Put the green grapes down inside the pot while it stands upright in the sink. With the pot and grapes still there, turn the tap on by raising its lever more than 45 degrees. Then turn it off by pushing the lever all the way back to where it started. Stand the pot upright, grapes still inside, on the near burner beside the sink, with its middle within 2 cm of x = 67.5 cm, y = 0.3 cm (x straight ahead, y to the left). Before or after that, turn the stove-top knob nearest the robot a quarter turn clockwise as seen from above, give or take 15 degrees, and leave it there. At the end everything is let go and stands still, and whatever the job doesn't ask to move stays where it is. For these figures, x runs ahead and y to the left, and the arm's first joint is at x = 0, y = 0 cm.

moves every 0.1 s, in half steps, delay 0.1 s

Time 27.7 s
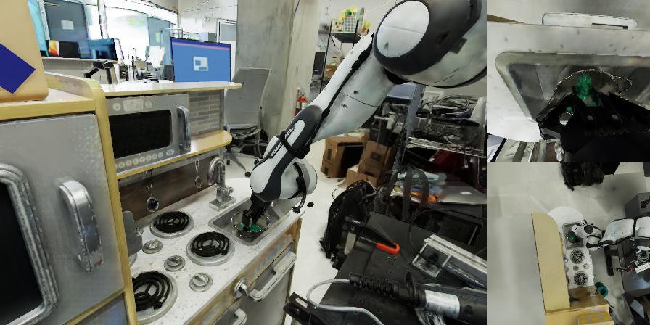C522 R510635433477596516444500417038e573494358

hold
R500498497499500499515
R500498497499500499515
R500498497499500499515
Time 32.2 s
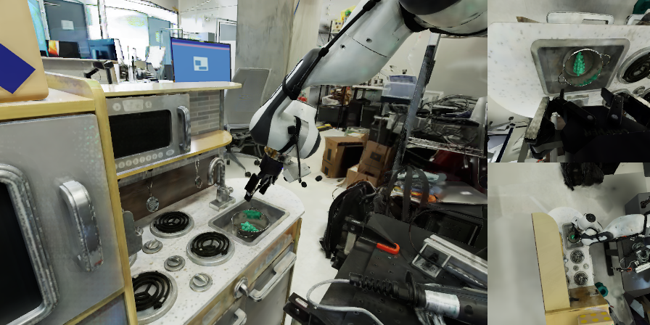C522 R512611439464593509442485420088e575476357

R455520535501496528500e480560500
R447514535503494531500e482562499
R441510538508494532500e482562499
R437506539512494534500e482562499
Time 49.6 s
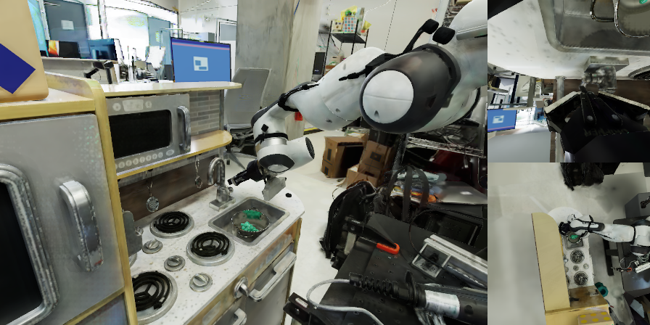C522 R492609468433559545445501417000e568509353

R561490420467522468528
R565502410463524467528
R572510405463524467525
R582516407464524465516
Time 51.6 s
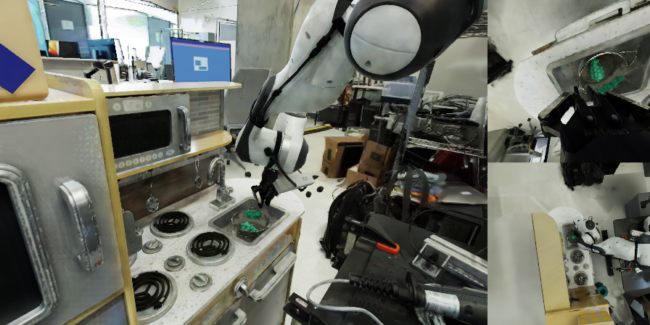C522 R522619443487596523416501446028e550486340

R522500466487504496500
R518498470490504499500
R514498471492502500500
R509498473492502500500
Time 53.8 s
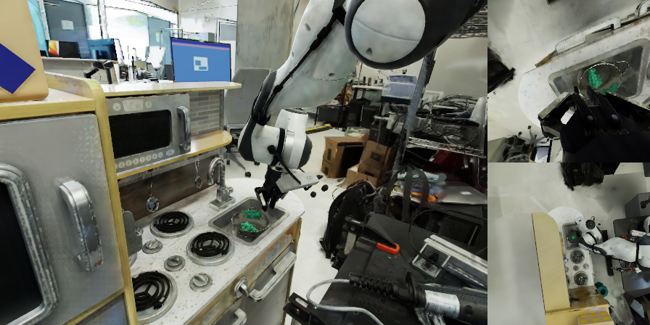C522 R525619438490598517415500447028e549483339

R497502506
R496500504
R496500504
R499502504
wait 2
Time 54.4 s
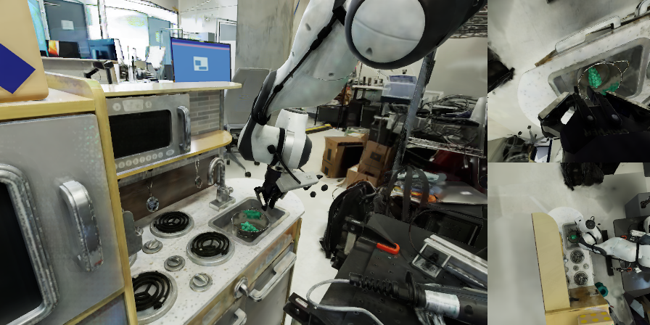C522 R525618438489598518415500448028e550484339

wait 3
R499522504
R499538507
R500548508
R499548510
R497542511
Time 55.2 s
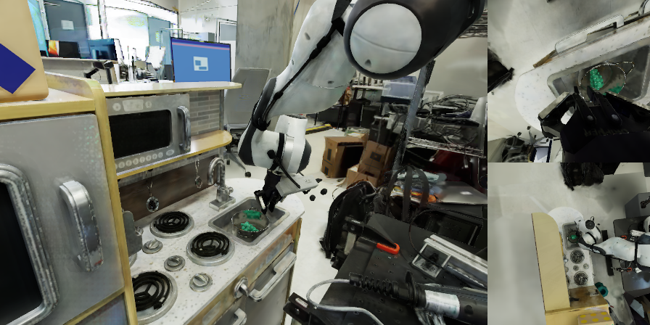C522 R525624439490598517415500447028e550487340

R495534511
R492526511
R492522509
R492518509
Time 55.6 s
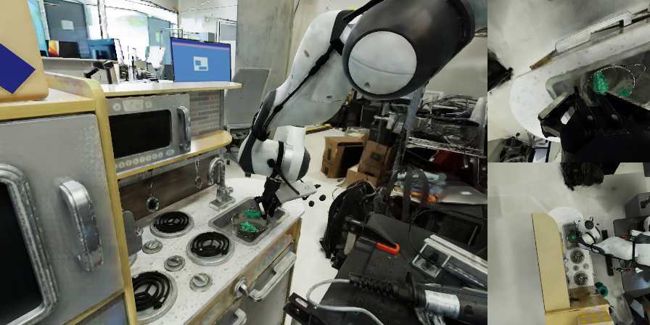C522 R525628440490598517416501446028e551492341

R493518507
R494518506
R496514504
R496508501
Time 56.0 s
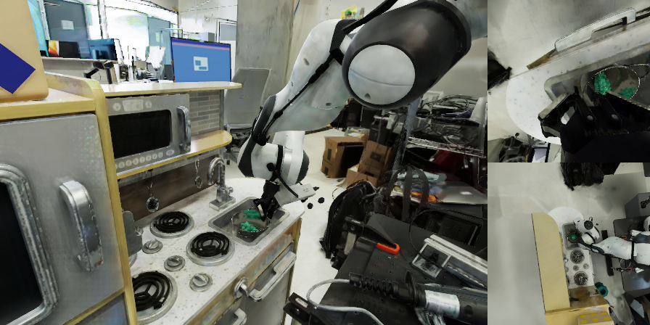C522 R525630440489598518416501446028e551495342

R496504501
R496502501
R496500501
hold
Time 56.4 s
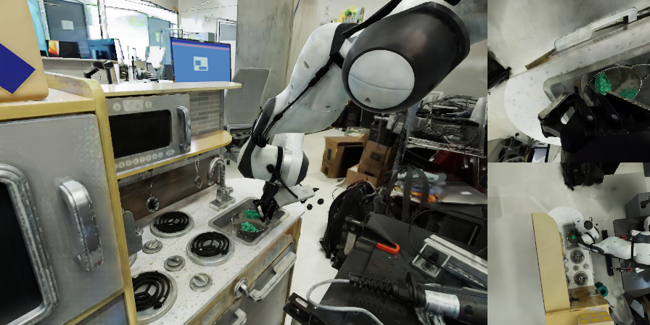C522 R524631441489598518416501446028e552496342

hold
hold
hold
hold
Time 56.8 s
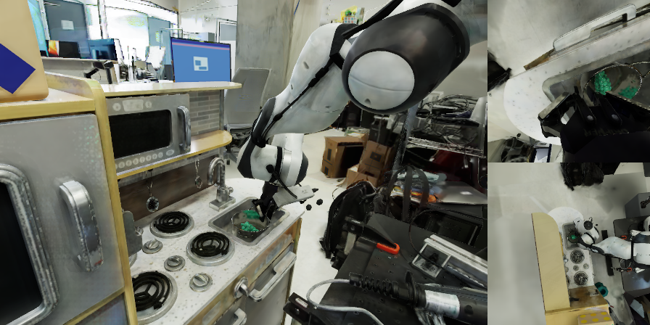C522 R524631441489598518415500448028e552496342

hold
hold
R501500499500500500472
R501500499500500500472
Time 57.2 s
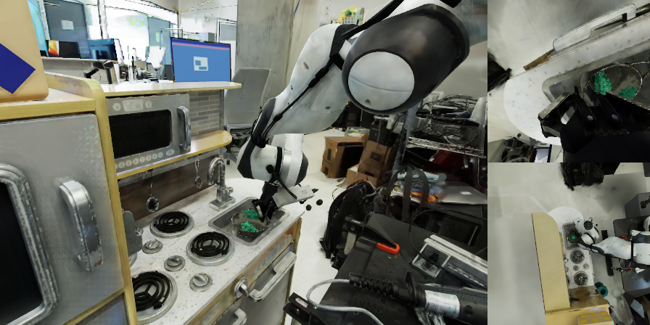C522 R524631441489598518415500448027e552496342

R501500499500500500474
R501500499500500500485
R501500499500500500493
R501500499500500500493
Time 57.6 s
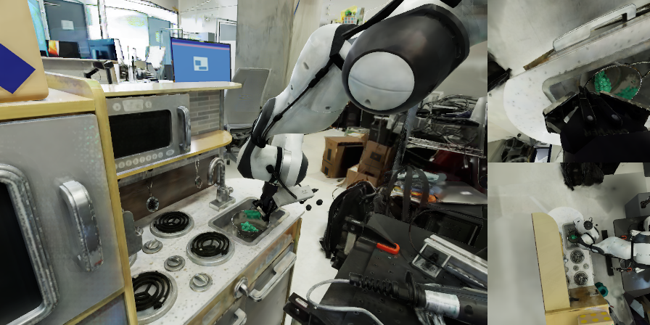C522 R524631441489598518415500448007e552496342

R501500499500500500493
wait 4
R501478499
R501456499
R501420499
R500388494
R494366483
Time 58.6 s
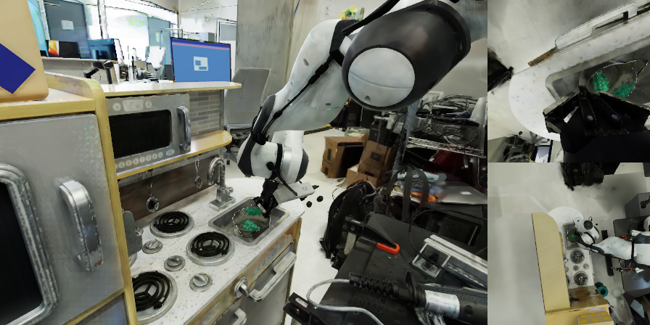C522 R524627443490598520415502448006e551493341

R490356470493500502494
R476378441492500503494
R465406419492500500494
R467438416492498500494
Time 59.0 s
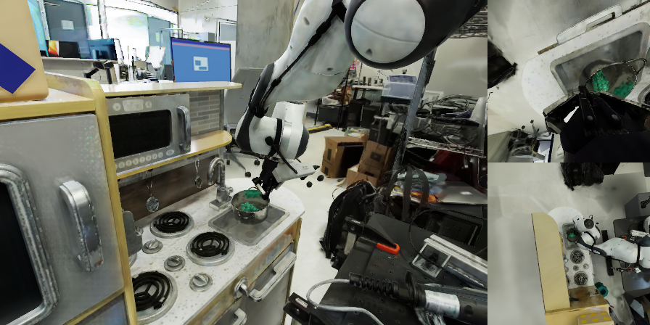C522 R522610443489597521414502448006e548481337

R463464406493500499494
R460478406493500499494
R466482420
R460482423
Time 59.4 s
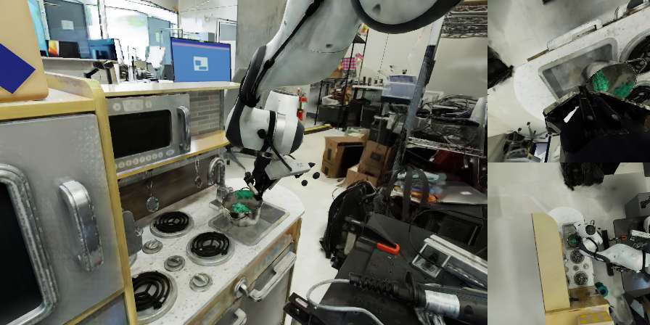C522 R515606431489598518415500447006e545474330

R455478423
R461478431
R455476426
R451478422
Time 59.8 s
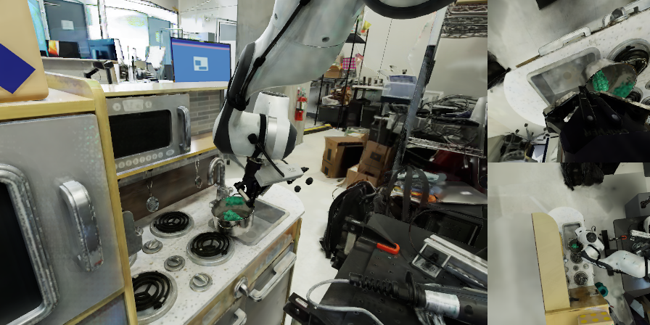C522 R507607420490598517415501447006e541472323

R456478430
R455480431
R461482437
R464482443
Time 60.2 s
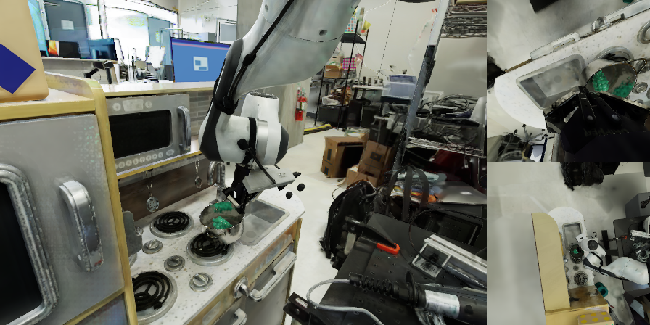C522 R500607411490598517415501447006e538471317

R469482448
R480480464
R485488472
R491494480
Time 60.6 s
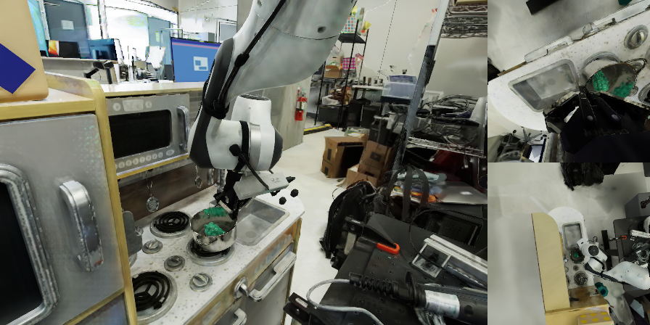C522 R496607406491598518415501447006e537471313

R493498482
R493500485
R493504485
R493510485
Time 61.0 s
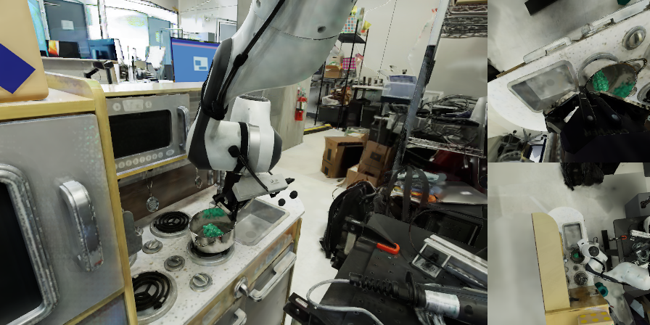C522 R496608405490598518415501447006e537471313

R494516486
R496518487
R497518489
R496516490
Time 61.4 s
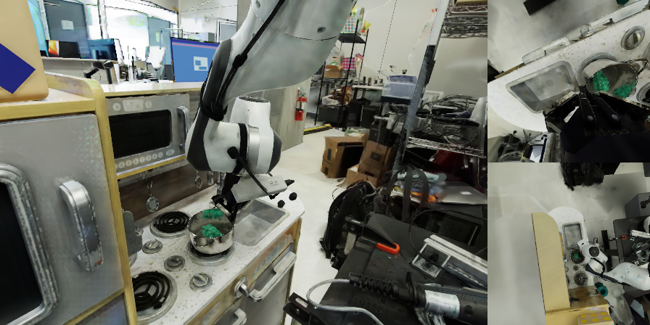C522 R495608404490598518415500448006e537471313

R497516492
R497516492
R497516492
R497516492
R497514492
R497510494
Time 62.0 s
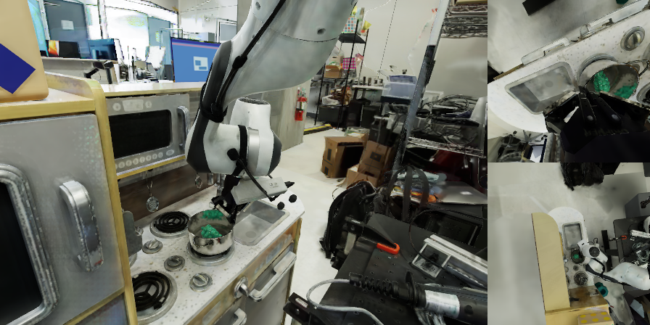C522 R495609403489598518415500448007e537471313

R499504499
hold
hold
hold
R500502500500498500522
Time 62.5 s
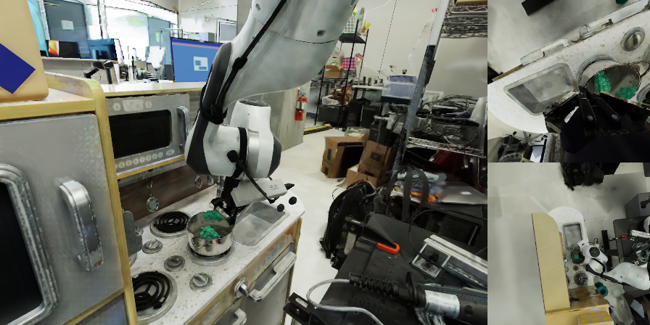C522 R495610403489598518414500448007e537472313

R499502499500498500521
R499502501500498500521
R497494506501500501511
R495486511
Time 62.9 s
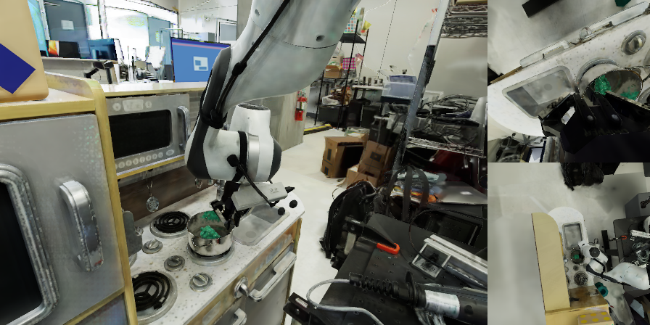C522 R496612402490598517415500448027e537472313

R494482509
R497486506
R500488503
R501490499
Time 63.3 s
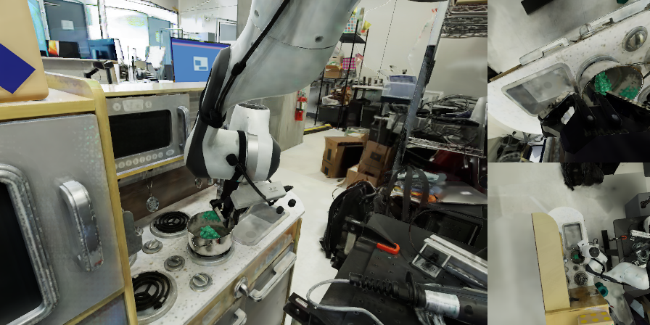C522 R495611403489598518415500448028e537473313

R503492497
R501494496
R503496494
R512456484499500499540
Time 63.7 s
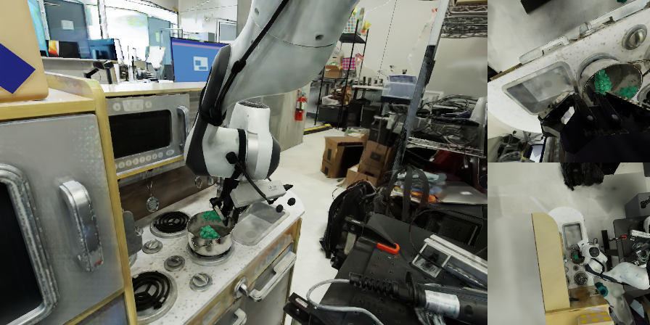C522 R494610404489598518415500448028e537471313

R522416474499500499540
R553394459499500499540
R580388441497498497540
R605400426496498499538
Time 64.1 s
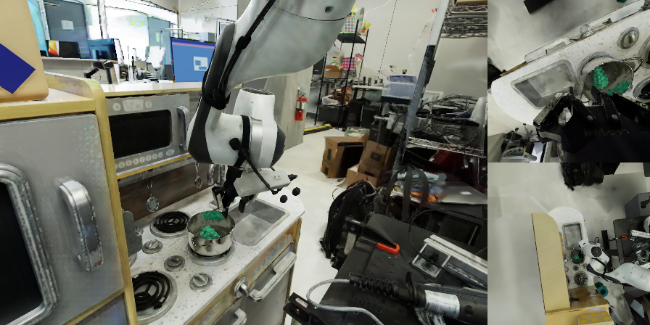C522 R498599402489597519415501448059e539462310

R622410420496500499529
R592436436496500499519
R559458454499500499510
R524476473
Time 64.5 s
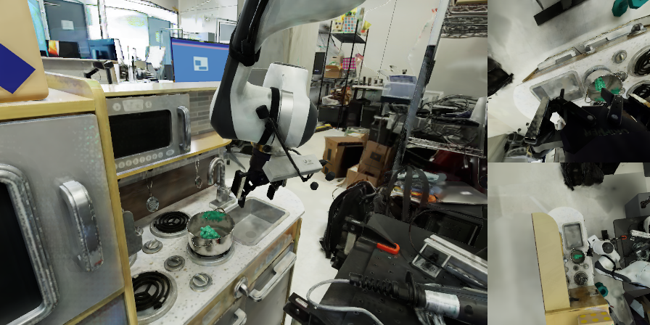C522 R512590395489598517415500448088e545449307

R507488487
R501496496
hold
R500496503
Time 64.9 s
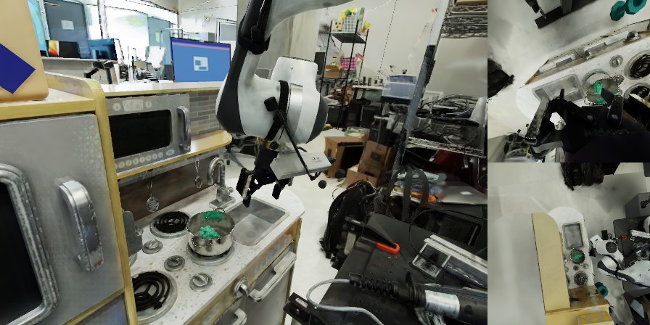C522 R514588392489598517415500447088e547445305

R500498503
R500498503
hold
hold
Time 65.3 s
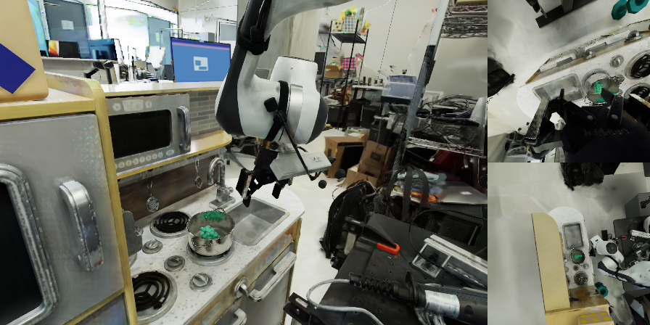C522 R514588392489598518415500447088e547445305

hold
hold
hold
hold
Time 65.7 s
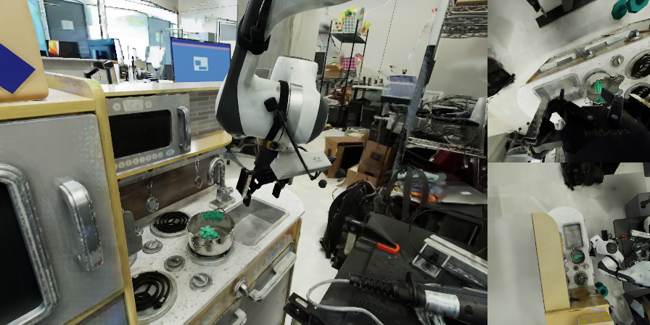C522 R514588392489598518415500447088e547445305

hold
hold
hold
hold
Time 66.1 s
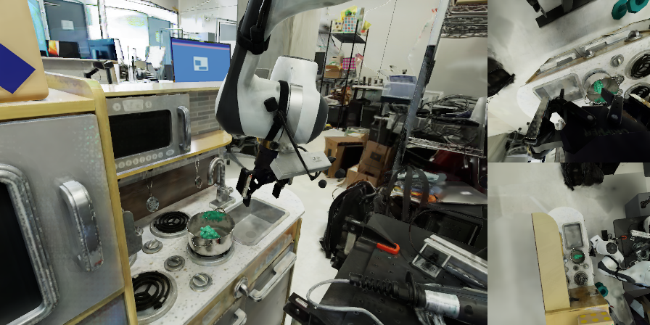C522 R514588392489598518415500447088e547445305

hold
hold
hold
hold
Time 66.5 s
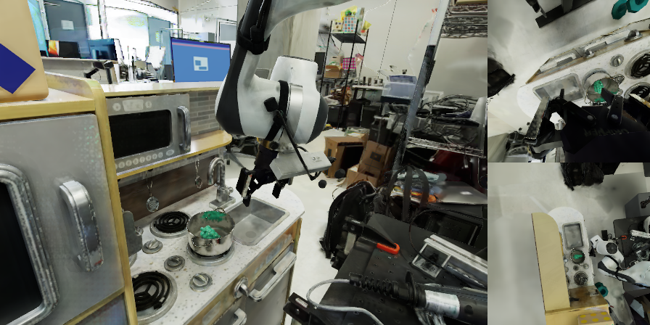C522 R514588392489598518415500448088e547445305

done
